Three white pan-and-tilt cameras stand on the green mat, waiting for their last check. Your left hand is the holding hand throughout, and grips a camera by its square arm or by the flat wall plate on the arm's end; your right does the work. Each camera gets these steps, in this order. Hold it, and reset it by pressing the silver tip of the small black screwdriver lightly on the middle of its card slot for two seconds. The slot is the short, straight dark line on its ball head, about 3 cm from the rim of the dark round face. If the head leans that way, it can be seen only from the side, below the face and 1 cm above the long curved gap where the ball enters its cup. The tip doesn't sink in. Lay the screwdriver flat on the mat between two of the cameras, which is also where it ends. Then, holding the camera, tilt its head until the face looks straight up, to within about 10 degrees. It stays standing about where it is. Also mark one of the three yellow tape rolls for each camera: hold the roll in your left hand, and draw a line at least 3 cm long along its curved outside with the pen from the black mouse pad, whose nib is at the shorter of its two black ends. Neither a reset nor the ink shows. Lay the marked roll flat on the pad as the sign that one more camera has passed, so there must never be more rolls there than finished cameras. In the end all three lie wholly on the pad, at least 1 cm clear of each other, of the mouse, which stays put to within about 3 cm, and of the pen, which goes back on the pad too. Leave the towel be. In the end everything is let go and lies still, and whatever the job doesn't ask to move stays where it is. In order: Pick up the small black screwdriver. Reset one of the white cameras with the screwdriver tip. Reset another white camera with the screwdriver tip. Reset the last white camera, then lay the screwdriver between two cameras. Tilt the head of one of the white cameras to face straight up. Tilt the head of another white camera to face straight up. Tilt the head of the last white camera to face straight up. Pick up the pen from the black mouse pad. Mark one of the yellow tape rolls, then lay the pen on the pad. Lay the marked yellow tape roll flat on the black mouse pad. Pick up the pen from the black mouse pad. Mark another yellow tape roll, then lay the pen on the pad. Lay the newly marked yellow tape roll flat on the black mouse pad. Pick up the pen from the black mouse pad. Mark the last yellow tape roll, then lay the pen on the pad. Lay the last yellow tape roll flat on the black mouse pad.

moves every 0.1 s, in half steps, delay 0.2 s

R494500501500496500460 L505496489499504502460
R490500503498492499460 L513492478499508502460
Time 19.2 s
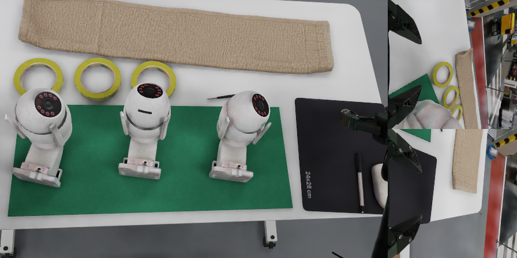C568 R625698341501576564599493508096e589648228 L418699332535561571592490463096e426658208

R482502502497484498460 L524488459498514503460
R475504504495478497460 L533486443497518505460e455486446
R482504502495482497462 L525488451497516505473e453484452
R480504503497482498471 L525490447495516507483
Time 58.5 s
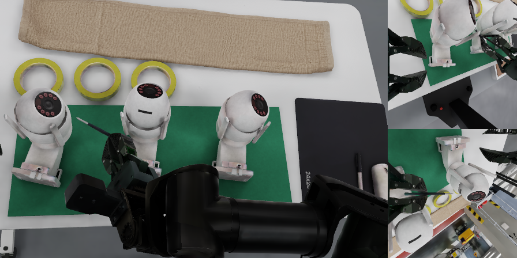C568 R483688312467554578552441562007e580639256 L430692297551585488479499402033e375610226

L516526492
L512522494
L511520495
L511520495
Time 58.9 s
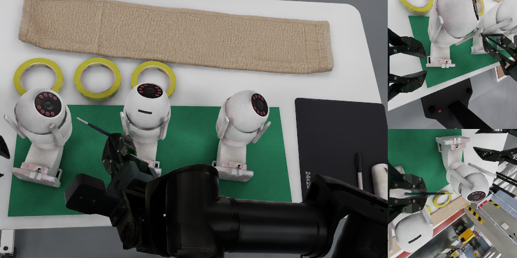C568 R483688312467554578552441562007e580639256 L433697296551585489481499402033e375611226

L508518496
L508514496
L508514496
L510516497
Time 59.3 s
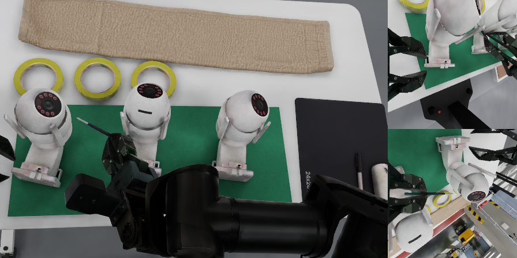C568 R482688312467554578552441562007e580639256 L435699296551585489481499402033e376613227

L507512497500500500467
L502508497499500502467
L500504497499500502476
L502502501500500500491
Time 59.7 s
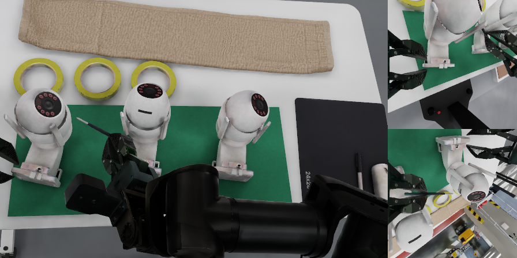C568 R482688312467554578552441562007e580639256 L435701295551585489481498402010e376614227

L502504501500500500490
L502504501500500500490
L503502500
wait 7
R493496503
R486492502
R482488505
R482490505
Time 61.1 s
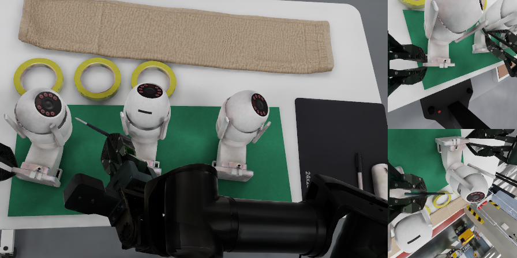C568 R481687312467554578552441562007e579639256 L435701295551585488481498402010e376614227

R490494503
hold
hold
hold
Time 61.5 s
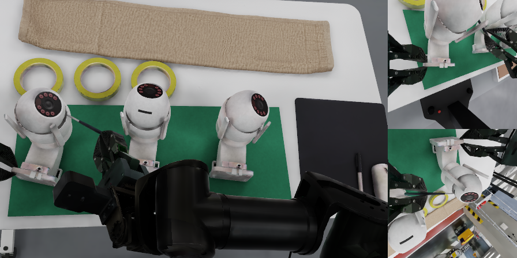C568 R479686312467554578552441562007e576639257 L435701295551585488481498402010e376614227

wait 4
R497500500
R494498501
R491498499
R491498499
R493500500
R493498500
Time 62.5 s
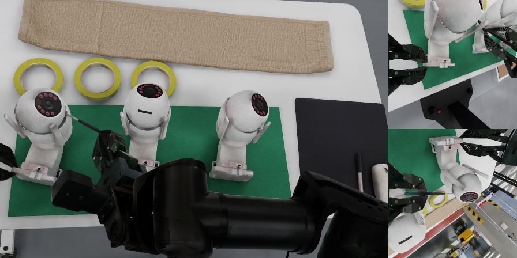C568 R478686312468554578552441562007e576640257 L435701295551585488481498402010e376614227

R493498500
R491498499
R491498499
R500500500
